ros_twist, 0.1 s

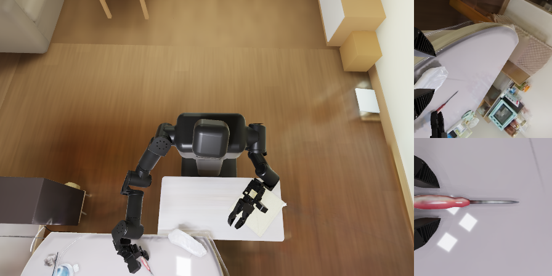R 605 -368 105, 40 30 -86, 62 -78 1, 41. L 411 124 243, 80 -54 -26, -30 -74 60, 44. Camera 401 -15 1595, -33 0 -94, -1 100 0

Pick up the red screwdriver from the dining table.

right_twist: {linear: {x: 0.010, y: -0.001, z: 0.015}, angular: {x: -0.02, y: -0.06, z: 0.02}}
right_gripper: {position: 0.040}
left_twist: {linear: {x: 0.000, y: 0.000, z: 0.000}, angular: {x: 0.00, y: 0.00, z: 0.00}}
left_gripper: {position: 0.044}
